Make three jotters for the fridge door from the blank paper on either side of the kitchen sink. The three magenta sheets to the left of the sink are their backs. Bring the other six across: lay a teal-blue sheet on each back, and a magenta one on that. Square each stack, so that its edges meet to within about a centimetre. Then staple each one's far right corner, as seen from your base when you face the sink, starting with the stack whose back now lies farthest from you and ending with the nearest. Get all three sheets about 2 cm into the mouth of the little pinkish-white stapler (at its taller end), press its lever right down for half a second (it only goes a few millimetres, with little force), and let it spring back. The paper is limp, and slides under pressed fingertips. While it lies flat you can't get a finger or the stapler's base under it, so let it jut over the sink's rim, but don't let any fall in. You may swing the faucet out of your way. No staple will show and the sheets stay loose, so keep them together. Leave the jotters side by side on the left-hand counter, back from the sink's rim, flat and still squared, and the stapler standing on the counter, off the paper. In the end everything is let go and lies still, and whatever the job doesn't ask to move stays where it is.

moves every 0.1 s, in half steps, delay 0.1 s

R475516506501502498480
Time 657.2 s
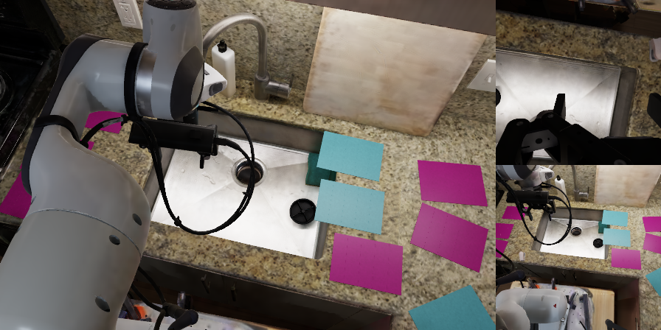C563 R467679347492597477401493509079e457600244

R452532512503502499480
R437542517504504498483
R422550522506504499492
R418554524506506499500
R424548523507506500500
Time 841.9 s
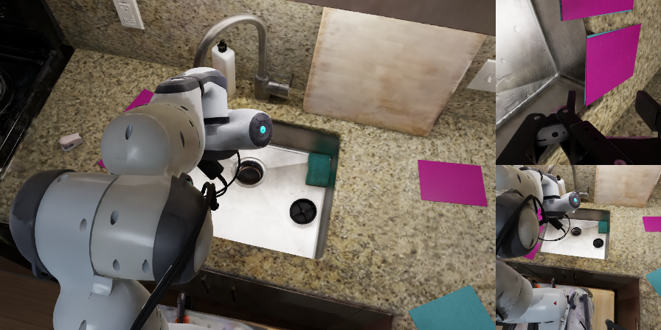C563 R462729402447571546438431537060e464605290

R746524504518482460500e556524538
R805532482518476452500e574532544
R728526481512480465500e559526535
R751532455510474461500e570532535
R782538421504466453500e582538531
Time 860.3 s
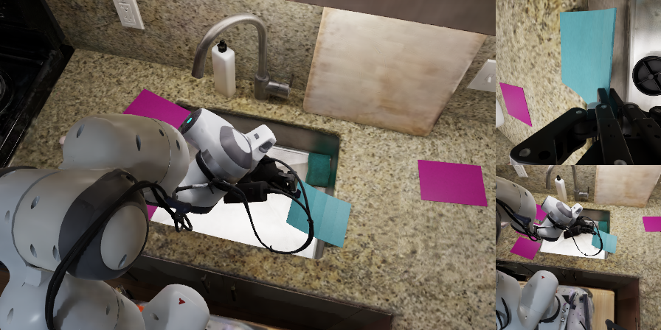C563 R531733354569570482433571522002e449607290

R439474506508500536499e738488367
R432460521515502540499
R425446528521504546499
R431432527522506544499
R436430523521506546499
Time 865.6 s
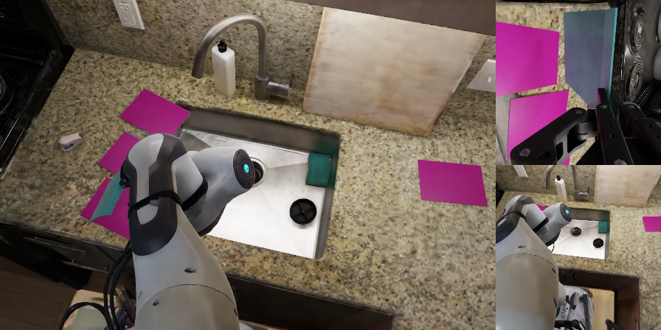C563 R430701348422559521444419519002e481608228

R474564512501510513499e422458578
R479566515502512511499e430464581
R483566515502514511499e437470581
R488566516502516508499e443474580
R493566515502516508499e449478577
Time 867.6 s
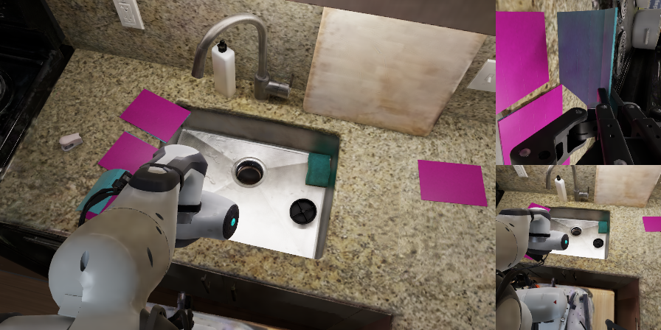C563 R421717354419542541463409519002e461599251

R500494504
R501494506
R502494504
R501496503
hold
hold
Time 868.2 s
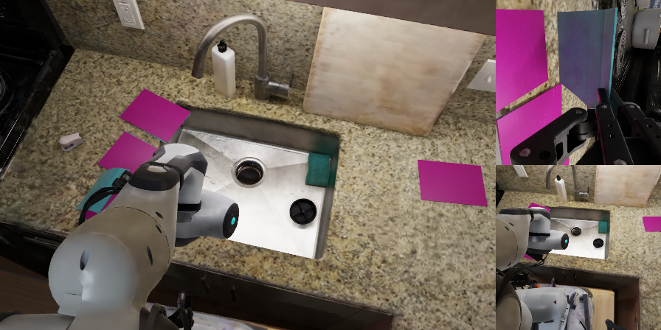C563 R421717355419542541462409519002e461599252

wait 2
R502512497
R503526495
R503536495
R503548495
R511548493
R520546491
R525540490
R527534491
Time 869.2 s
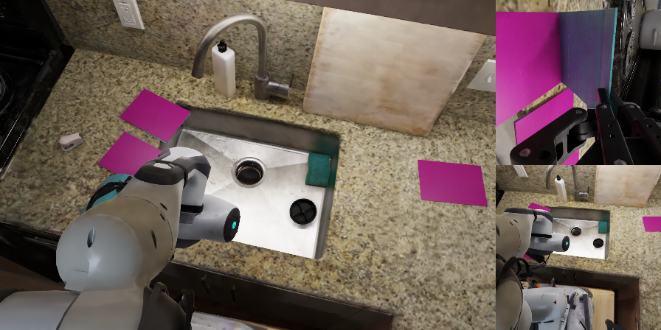C563 R423723353420544541461410520002e461598257

R524532492
R523532491502496504499
R522534488502496504499
R522538488502496504499
R519538488502496504499
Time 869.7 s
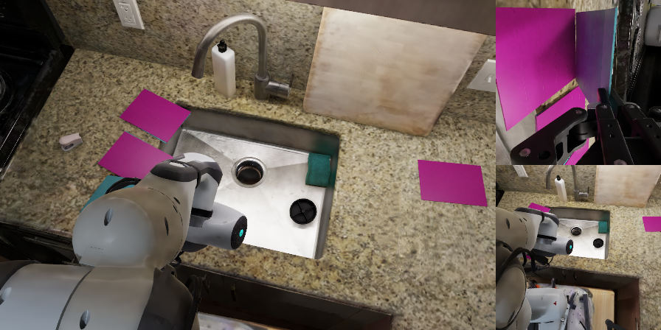C563 R427728352421544542461410520002e462599263

R518536490502496504499
R518538490501496506499
R517542492501496506499
R517546492501496506499
R515546491501496503499
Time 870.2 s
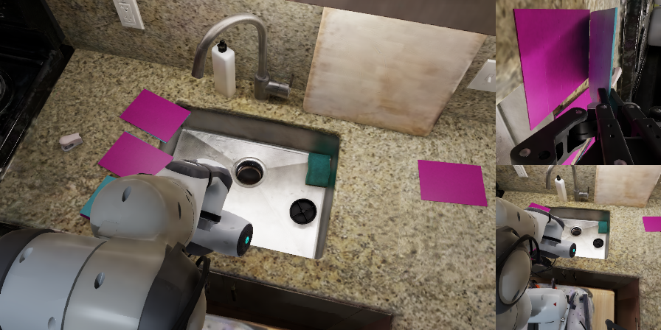C563 R430734350420544542461410519002e463599270

R514544492
R510534495
R509528496502496504499
R508524498504498505499
R508524498504498505499
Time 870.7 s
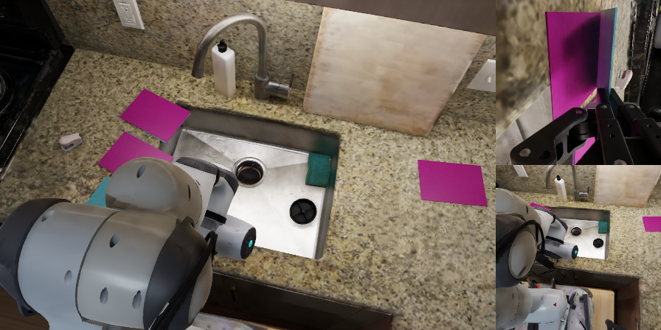C563 R431740349420545541460410520002e464601279

R508526498
R508524498
R507520500
R507514500
R506508502
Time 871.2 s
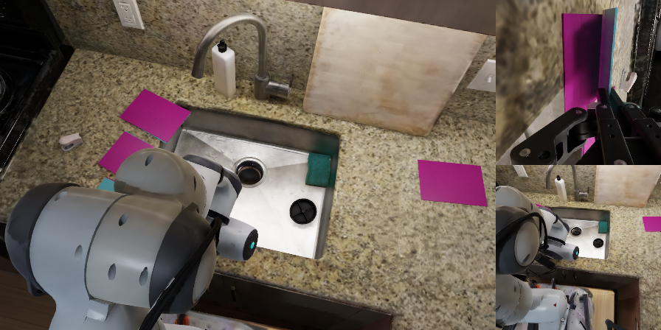C563 R431743348420544540460410519002e465603283

R506504502
R506502502
R506502502
R506504502
R504504500
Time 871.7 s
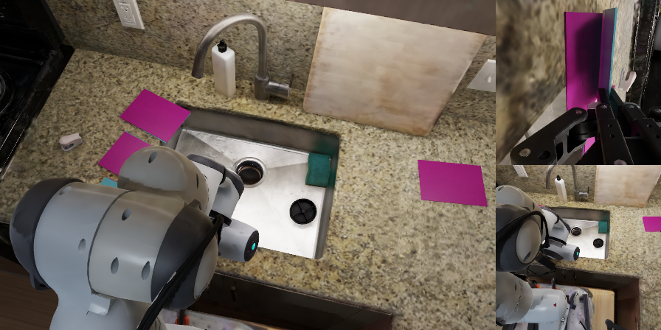C563 R432743349419543540461410518002e465603285

hold
hold
hold
hold
hold
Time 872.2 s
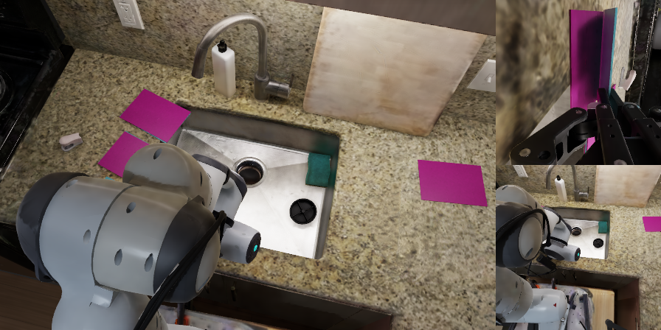C563 R432744349419542541462409518002e466604287

hold
hold
R498498499500500500514
R498498499500500500514
R498498499500500500512
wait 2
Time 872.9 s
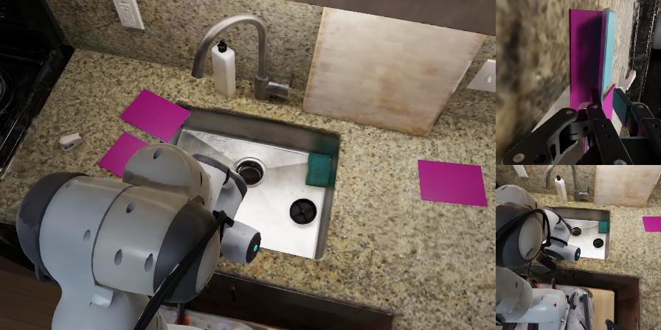C563 R432744349419542541462409518016e466604287

hold
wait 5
R515498491
R532498483
R556484479495500492500
R577470475491500485500
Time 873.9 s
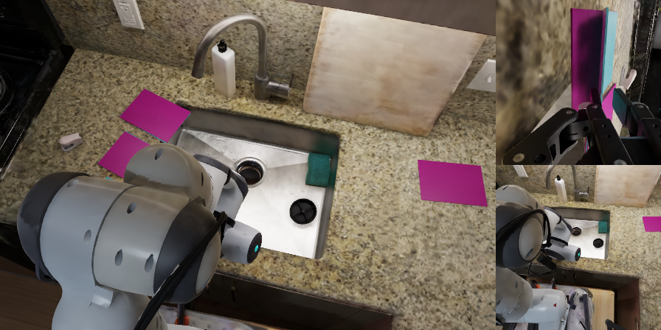C563 R434744348419542541461409518016e466603285

R593446481485500472540
R600424488481502462540
R593412495479502454540
R582408497479504451533
R553434495486504463524
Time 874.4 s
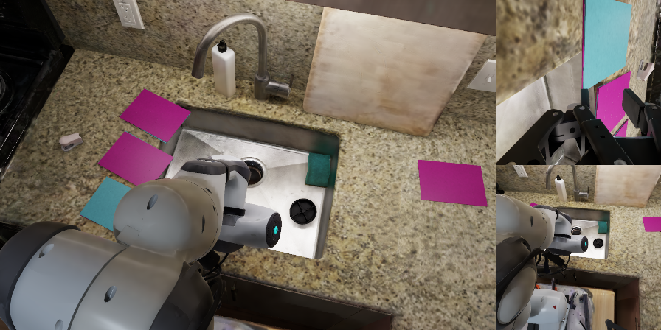C563 R450736347428560534446420526040e465599266

R529462492493504477516
R514490485496504488507
R512510481494502491500
R512514484493502493500
R512512489494500494500
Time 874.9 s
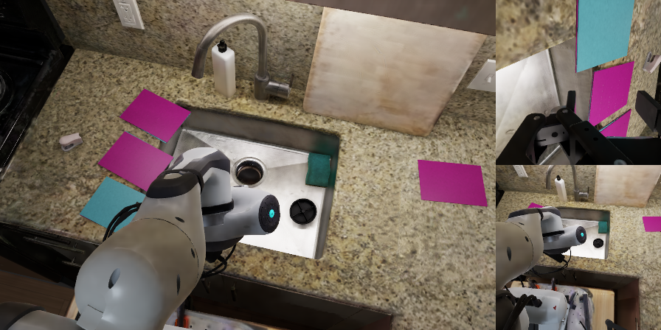C563 R453728347435568534438427528060e462599249

R509506494496500495500
R506502499
hold
hold
hold
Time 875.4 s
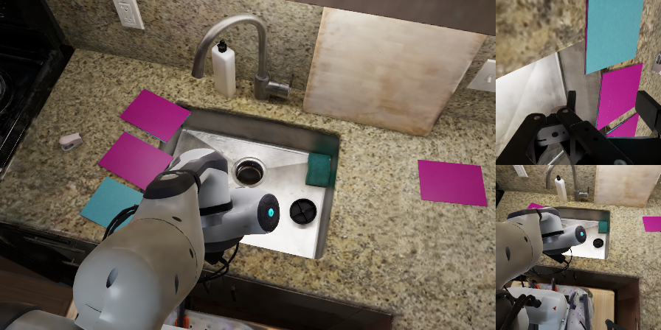C563 R455730346437571532436430530060e461599249

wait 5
R505500503e501500506
R520500513499500497500e501498517
R543500529498498492500e502496534
R571500549496496483500e503496559
R598504569492494479500e509496586
R622510584490494475500e518498613
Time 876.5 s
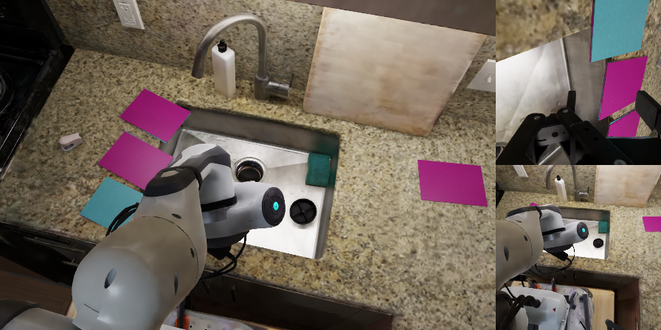C563 R461728349441574532432433530060e461599251

R644520598488492471500e533502639
R666528608486490470500e548510656
R683538615484488469500e569522667
R700546622486488470500e591534671
R714554626486488470500e612550668
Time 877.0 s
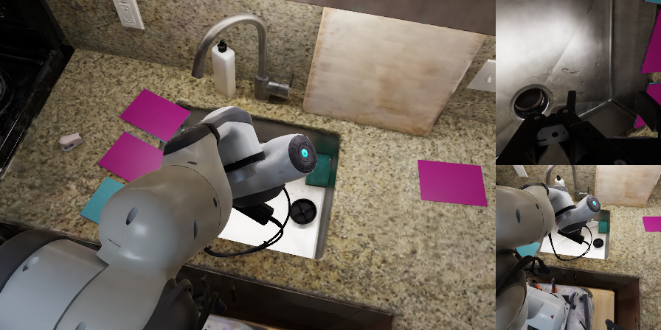C563 R490726364458587526418452530060e465600267

R727562624488490471500e631566659
R739568620490492475500e649582642
R670560591494494487500e621570605
R678564585496496488500e630582590
R695564576498498485500e639596572
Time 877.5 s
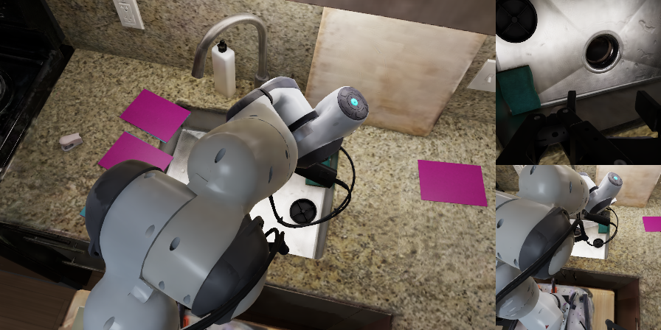C563 R530731381477595520408472529060e483608287

R735562573500500481500e658612557
R764564558505506482500e669630540
R695560543505506492500e633608530
R699564526508508491500e631616514
R707562510509512489500e628624500
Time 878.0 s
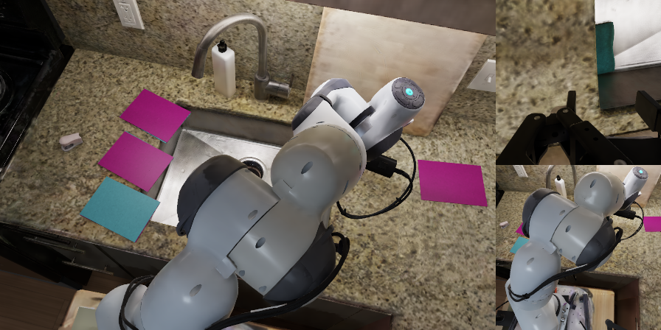C563 R568735388492598520406485531060e503620293

R733556491511516486500e630634485
R748556463512520484500e627642471
R744560439513524487500e618644463
R724562426512524489500e601640460
R692560425511524490500e585630464
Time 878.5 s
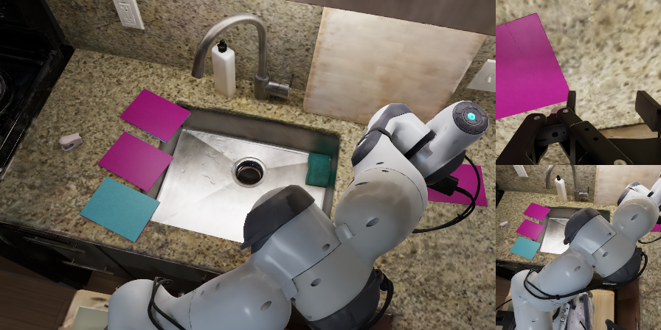C563 R615738379509596525409497542060e523638287

R654558432510520492500e566616471
R613556448508516495500e549598479
R570552471506510499500e533578493
R534548495504504500500e522558502
R508546510
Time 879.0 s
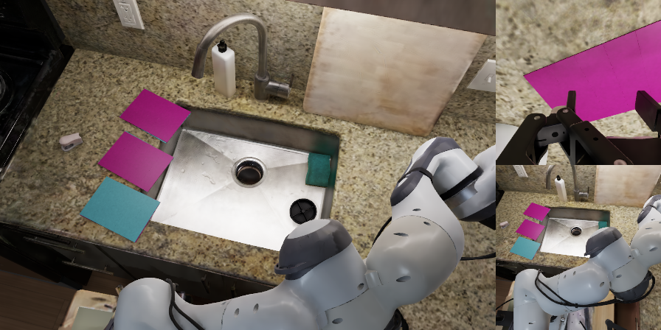C563 R642740364520594528416502554060e533651280

R495546516
R491546514
R492546509500498504500
R493546507500498504500
R495542508
